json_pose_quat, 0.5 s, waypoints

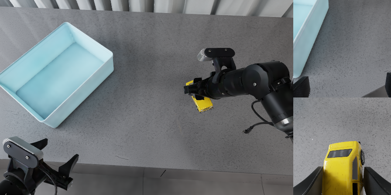R 385 -123 149, 32 32 -89, 23 -94 -25, 46. L 207 243 152, 71 -32 -63, -41 -91 0, 88. Camera 112 22 686, 42 1 -91, 2 -100 0
{"right": {"position": [0.385, -0.123, 0.149], "rotation": [0.147, -0.969, -0.091, -0.178], "gripper": 0.046}, "left": {"position": [0.207, 0.243, 0.152], "rotation": [0.093, 0.882, -0.190, 0.421], "gripper": 0.088}}

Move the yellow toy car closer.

{"right": {"position": [0.315, -0.044, 0.108], "rotation": [0.249, -0.888, -0.370, -0.111], "gripper": 0.036}}
